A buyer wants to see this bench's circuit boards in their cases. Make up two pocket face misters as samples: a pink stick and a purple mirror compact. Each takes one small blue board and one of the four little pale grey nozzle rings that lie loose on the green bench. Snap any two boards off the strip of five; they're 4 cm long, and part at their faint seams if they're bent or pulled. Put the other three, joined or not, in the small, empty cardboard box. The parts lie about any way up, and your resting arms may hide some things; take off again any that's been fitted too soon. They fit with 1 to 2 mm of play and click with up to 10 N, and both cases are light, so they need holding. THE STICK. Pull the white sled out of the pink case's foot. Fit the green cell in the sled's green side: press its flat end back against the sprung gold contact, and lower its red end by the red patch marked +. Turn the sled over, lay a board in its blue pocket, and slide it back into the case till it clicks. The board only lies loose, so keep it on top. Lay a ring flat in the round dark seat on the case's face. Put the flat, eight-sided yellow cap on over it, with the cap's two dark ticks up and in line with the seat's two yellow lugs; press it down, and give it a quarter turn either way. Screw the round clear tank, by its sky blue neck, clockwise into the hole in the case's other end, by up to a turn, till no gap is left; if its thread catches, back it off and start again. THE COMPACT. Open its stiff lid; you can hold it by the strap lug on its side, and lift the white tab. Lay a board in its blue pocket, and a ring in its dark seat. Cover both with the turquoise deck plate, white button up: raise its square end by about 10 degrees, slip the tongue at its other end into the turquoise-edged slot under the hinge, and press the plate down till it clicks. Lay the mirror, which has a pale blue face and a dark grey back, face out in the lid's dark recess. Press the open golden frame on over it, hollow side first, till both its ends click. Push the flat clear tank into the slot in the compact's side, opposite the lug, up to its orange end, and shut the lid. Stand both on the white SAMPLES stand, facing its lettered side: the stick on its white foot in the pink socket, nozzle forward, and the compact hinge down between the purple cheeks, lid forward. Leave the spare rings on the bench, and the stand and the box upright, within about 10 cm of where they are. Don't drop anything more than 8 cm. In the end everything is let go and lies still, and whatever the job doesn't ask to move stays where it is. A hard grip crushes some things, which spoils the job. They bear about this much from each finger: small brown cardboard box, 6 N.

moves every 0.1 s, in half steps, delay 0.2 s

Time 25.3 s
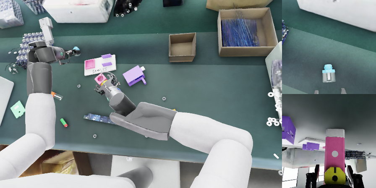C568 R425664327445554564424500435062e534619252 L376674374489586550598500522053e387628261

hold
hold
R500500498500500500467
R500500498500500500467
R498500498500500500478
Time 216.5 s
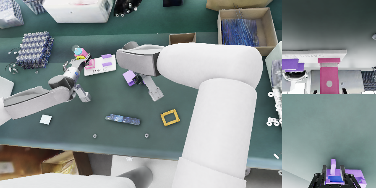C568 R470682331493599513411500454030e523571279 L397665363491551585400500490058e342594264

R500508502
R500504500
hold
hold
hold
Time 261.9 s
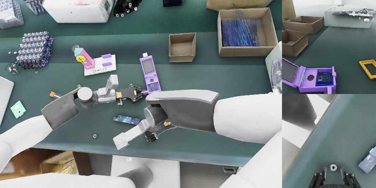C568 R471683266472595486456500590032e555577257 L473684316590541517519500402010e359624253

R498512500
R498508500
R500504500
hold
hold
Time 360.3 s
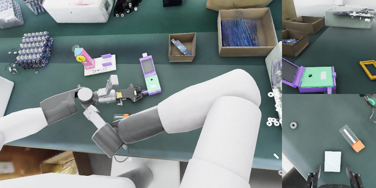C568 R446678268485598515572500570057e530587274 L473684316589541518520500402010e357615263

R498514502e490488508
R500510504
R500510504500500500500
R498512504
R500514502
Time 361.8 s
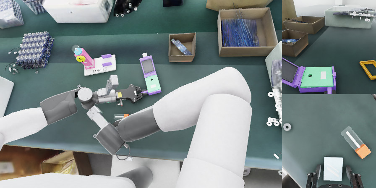C568 R445685269485598515572500570057e527588275 L473684316589541518520500402010e357615263

R500502500500500500472
R500500500500500500481
R500500500500500500489
R500500500500500500489
R500500500500500500489
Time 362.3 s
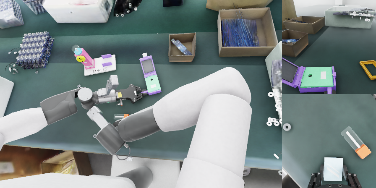C568 R445685269485598515572500570041e527587275 L473684316589541518520500402010e357615263

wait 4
R500492500
R500484502
R507468518504502502490
R514456531508506506490
R522458549514510509490
R527462561519512511490
R527470553516510509490
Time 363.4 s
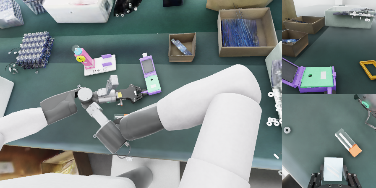C568 R447679273483597519574500568041e531584274 L473684316589541518520500402010e357615263

R527474553517510511490
R529474559519512513490
R535474562519514511490
R533476562519514511490
R533476564519512511490e546506462
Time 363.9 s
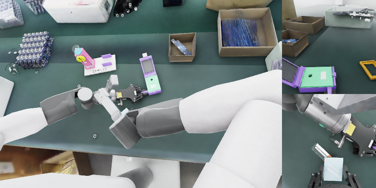C568 R453672289476590537580497560041e543581268 L473684316589541518520500402010e357615263

R533478560517512511490e544510460
R535486560517514513490
R535490564519516513490
R535496560519514511490
R533500560519514511490
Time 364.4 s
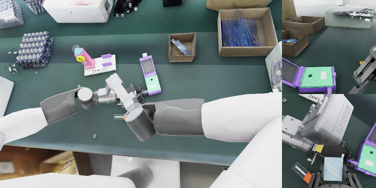C568 R461666307471577556587498549041e552582259 L473684316589541518520500402010e357615263

R537504562517514511490
R535506558517514511490e515526475
R537508560519514511490e511532477
R535510560517514513490
R535510556515512511490
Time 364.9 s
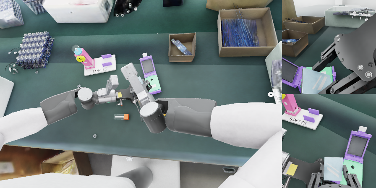C568 R467665321470564571592500540041e556585255 L473684316589541518520500402010e357615263

R522506535508508506490
R517504527508506504490
R514500531510506506490
R515504529508508506490
R511502523506506506490
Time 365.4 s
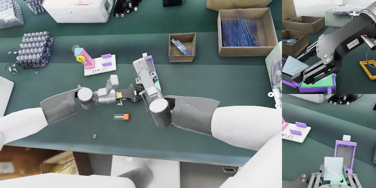C568 R473666333471553580595503532041e556589253 L473684316589541518520500402010e357615263

R509502520506504504490e500516494
R509500518504502502490e500514492
R507502512502502502490
R509502512504504502490
R507500512504504504490
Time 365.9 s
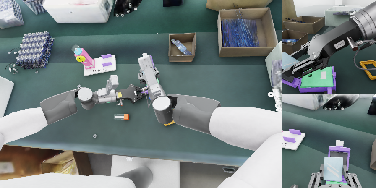C568 R476666338472548583596505529041e555592253 L473684316589541518520500402010e357615263

R506502510
R504500510502502502490
R504500508
hold
hold
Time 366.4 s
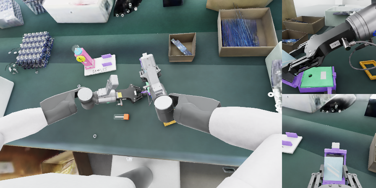C568 R477667340473545585596506527041e555594252 L473684316589541518520500402010e357615263

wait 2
R498502504
R498508506
R498512508500502498490
R498516510
R496514510
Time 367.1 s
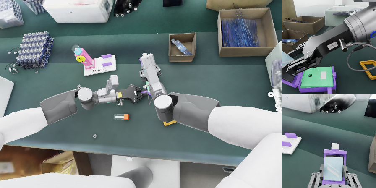C568 R477667341474545585596506527041e554594253 L473684316589541518520500402010e357615263

R498512510
R498508508
R498508506
R498506504
R500504502
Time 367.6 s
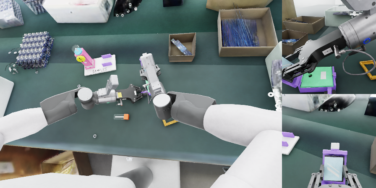C568 R477670344474545586596505526041e552596255 L473684316589541518520500402010e357615263

R502502500
R506504498
R508506498
R510508496
R508508498498504496490
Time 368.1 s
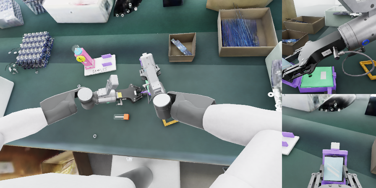C568 R476671344474545586596506526041e551596255 L473684316589541518520500402010e357615263

R506508500496506492490
R502506502492506490490
R502506502492508490490
R502504502494506492490
R502504500496504494490
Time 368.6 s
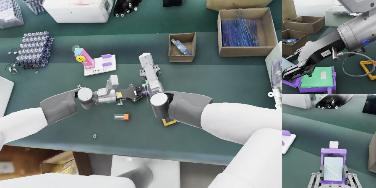C568 R477672344479548585597502522041e550596256 L473684316589541518520500402010e357615263

R502504500
hold
R502504500
R502504500
R502504500
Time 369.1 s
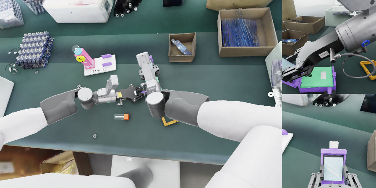C568 R477672344483551585598500520041e549596257 L473684316589541518520500402010e357615263

R504504498
R504504498
R502504500
R502504498498500500514
R504502498498500500510
R502502498498500498506
hold
R498502498
hold
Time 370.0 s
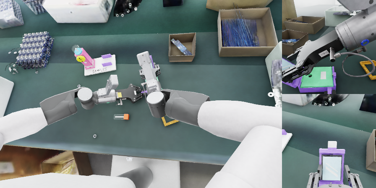C568 R478672345484551584598499519049e549596257 L473683316589541518520500402010e357615263

R498502498
R498502498
R498502498
R498502498
R498502498
R498502498
R498502498
R498502498
R500500492500500500521 L500500500500502500517
R499496486500500500521 L500500500500502500517
R501490472500496500514 L500498500500500500514
R506484466498494498500 L496496504
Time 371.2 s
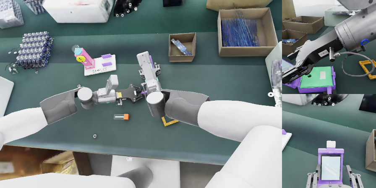C568 R478672344484551584598499519062e550595257 L473684315590541517519500402017e357615263

R514484461496486494500 L484490501
R514484459498480492500 L474486499
R522492461496474490500 L464480500504500502500
R520498461493468488500 L462476498508500502500
R526496467493468486500 L468476500516504505500
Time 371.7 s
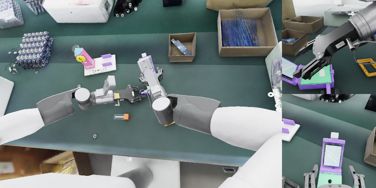C568 R479670334476555580595496532069e556591252 L470682314589541517519500402025e354613262

R524498465493468486500e534472454 L478478499522508507500
R524496467495468486500e530476454 L490476504528510509500
R524498467493468486500 L494478506533510510500
R524498467493468486500 L498478504535510510500
R525496469495468488500 L498478504535510510500
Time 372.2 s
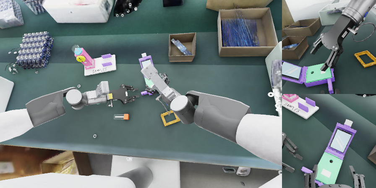C568 R484671324460564565579489560069e564583242 L464678314588544520512520403025e348609261

R524498467493468486500 L498480504535512512500
R527500469493468486500 L498480506535512512500
R525498471495468486500 L498480506533510512500e492494496
R529500469495470486500 L498480504533510510500e492494494
R525500469493468486500 L500478504534510508500
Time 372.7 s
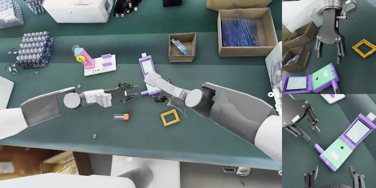C568 R488672313450573546555486583069e568577236 L463673315585546526498551414025e346605262

R525500469493468486500 L498480504535510512500
R525498471495468486500e504498490 L498480504533512512500
R523500469495468486500e504500492 L498480504533512510500
R522502467493468488500 L494482504534512508500
R520502467493468488500 L494484502534514506500
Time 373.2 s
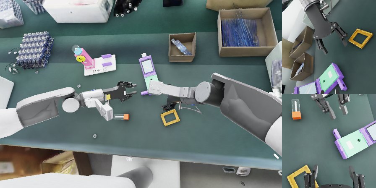C568 R494673303449583523522487597069e569574234 L463668316583546532483576437025e344602262

R523500471493468486500 L492486502532516504500
R518500467493466486500 L492486502532518504500
R519500469495466486500 L488490505532518504500
R518500467493466486500 L488488505534516504500
R517500471493470488500 L488490507534516504500
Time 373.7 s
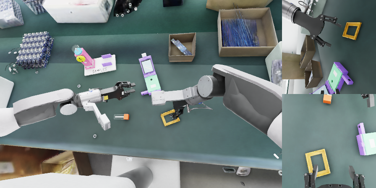C568 R500674292456590501490494599069e568573235 L462664316586539532472590468025e343600262

R515500475496474490500e496502506 L488490505532518504500
R511500483498480494500e498506502 L488490507532518504500e496498496
R506502490498488498500 L488488507532516504500e496500496
R504502496 L488488507532516502500
L488488505532516502500
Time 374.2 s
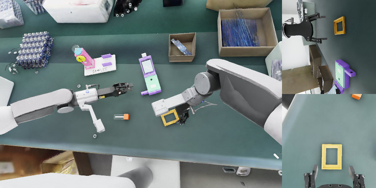C568 R503674287463592489470499596069e568572237 L460662315590533529466594499025e342598262

L488490507534516504500
L488488507534516504500
L488488507532516504500
L488488509532518504500
L488488509534518504500
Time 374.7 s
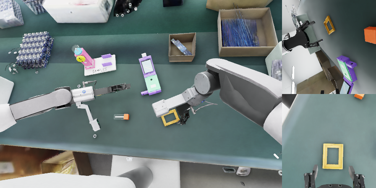C568 R503674286464592488469500595069e568572238 L458659315594527523466588533025e342597262

L490488508534516504500
L490486504534516502500
L490486504534516502500
L488482507532516504500
L490476504532516504500
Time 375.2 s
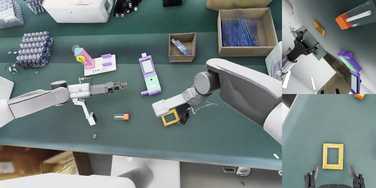C568 R503674286464592488469500595069e568572238 L456656315596524515472572564025e342594264

L488468507534516502500
L486466503534516502500
L486464505534516502500
L486462503534518500500
L488462503534516500500
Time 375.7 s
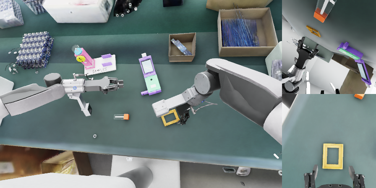C568 R503674286464592488469500595069e568572238 L454649314597524506483548586025e341590265

L486464505534516502500
L488464501532516502500
L490468502528512501500e492492492
L492472502522510501500e492496492
L496482504510504500500
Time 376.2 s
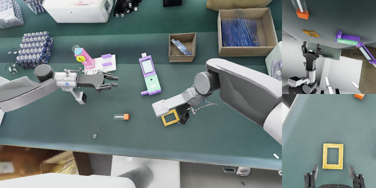C568 R503674286464592488469500595069e568572238 L451642313597525498497520598025e339586265

L498486504508502500500
L496484502512504499500
L496482504514506499500
L496482504512506499500
L496486506508502500500
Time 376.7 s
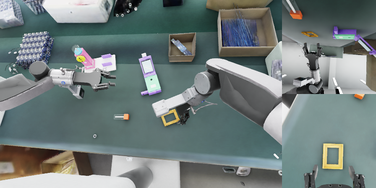C568 R503674286464592488469500595069e568572238 L449638313597526495504508600025e338585264

L496488506508502500500
L496488504510504500500
L498488504508502500500
L498492506
L498494504
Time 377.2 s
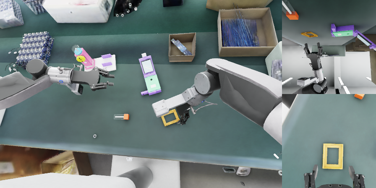C568 R503674286464592488469500595069e568572238 L449636313596526493507501600025e338584264

L500496504
L500496504
L500496504
hold
hold
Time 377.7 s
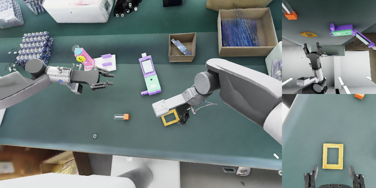C568 R503674286464592488469500595069e567572238 L449635313596526493507500600025e338584264

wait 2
R498504498
R496508498
R496512498
R498512498
R498512498
R498512498
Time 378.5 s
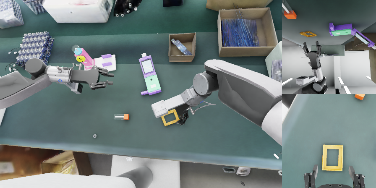C568 R502676286463592488469500595069e567573239 L449635313596526493507500600025e338584264

R498514496
R498514498
R498514498
R498514498
R498514496
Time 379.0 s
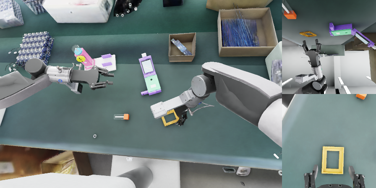C568 R501678286463592488469500595069e567573240 L449635313596526493507500600025e338584264

R498514498
R498514498
R498514498
R500514498
R500514498
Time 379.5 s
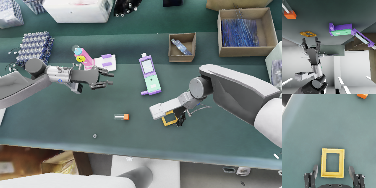C568 R500681286463592488469500595069e566574242 L449635313596526494507500600025e338584264

R498514498
R498512496
R500510498
R500512498
R500508498
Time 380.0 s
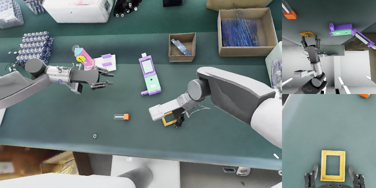C568 R499683285463592488469500595069e565575243 L449635313596526494507500600025e338584264

R502506498
hold
hold
R502502500500502498473
R502502500500502498473
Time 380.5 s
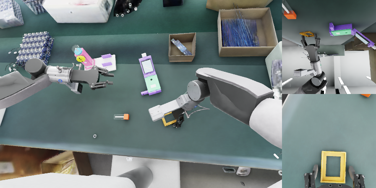C568 R499685285463592488469500595069e565576243 L449635313596526494507500600025e338584264

R500500498500500500483
R500500498500500500489
R500500500500500500489
R500500500500500500489
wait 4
R500492500 L524508499500500500540
R500486500 L548516496500500500540
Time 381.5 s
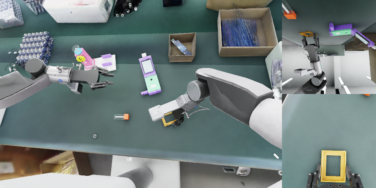C568 R499685285464593488469500595054e565575243 L449635313596526494507500600025e338584264

R492468508500502502490 L536514490498502500533
R485454517500506504490 L512508491498502500514
R475442529502510506490 L500506496500502502505
R470438534500512508490 L500504496
R473450529500508508490 L500504496
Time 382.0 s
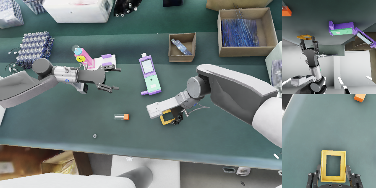C568 R497678286462592489472500596054e566574242 L455636313596526494506500600070e341585266

R472454533502510508490 L500504496
R464450536500514510490
R462446538500512510490
R464448540500512508490e496506508
R462446542500514510490e496508508
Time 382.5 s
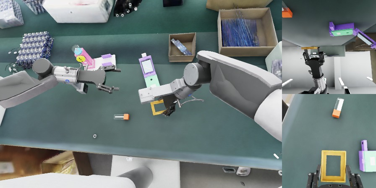C568 R489666294454589493483499599054e565572242 L455637313596526493507500600070e341585266

R462450536498514510490
R464452536498514510490
R464450540500514510490
R468454538500512508490
R479468525500506506490
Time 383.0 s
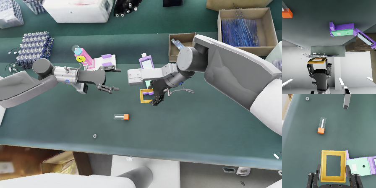C568 R480653302446584497495500600054e564572245 L455637313596526493507500600070e341585266

R483474521502506504490
R483474521500508504490
R483472517500506504490
R487478517500504504490
R489482515502504504490
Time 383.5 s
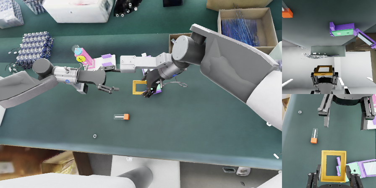C568 R474646308442582501503501600054e563571247 L455637313596526493507500600070e341585266

R491486512
R492486508500502502490
R492486508
R492488510500504502490e500508502
R492488508e500510500
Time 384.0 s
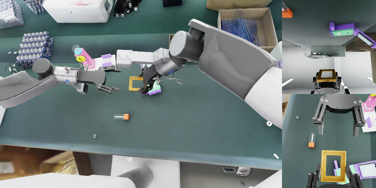C568 R472643310441581503505500600054e562571248 L455637313596526493507500600070e341585266

R494492504
R496496502
hold
hold
hold
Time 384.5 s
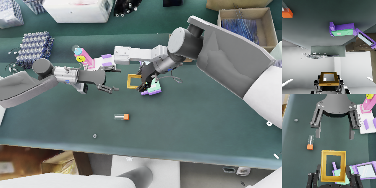C568 R471641311440580504506500600054e562572249 L455637313596526493507500600070e341585266

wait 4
L508502500
L518506499498498498500
L526510499
L528510497
L524508499
L518508499
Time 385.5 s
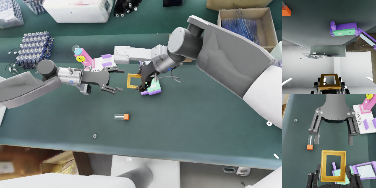C568 R471641312440580504507500600054e562572249 L459638312597525494507501600070e343587268

L510506502
L508504502
L510506504
L512506501
L510506502
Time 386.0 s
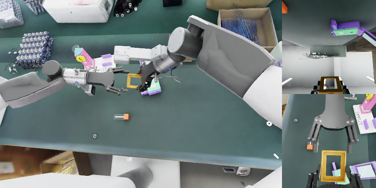C568 R471641312440580504507500600054e562572249 L463639312597525493507501600070e345588270

L508504504
L506504504
L502502504
hold
L498502504
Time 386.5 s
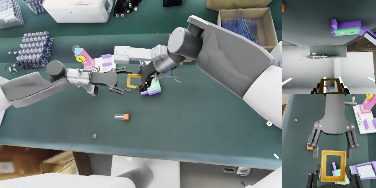C568 R471641312440580504507500600054e562572249 L465640311597525493507501600070e346588270

L498502504
hold
hold
L500500500500500500473
L500500500500500500473
L500500500500500500482
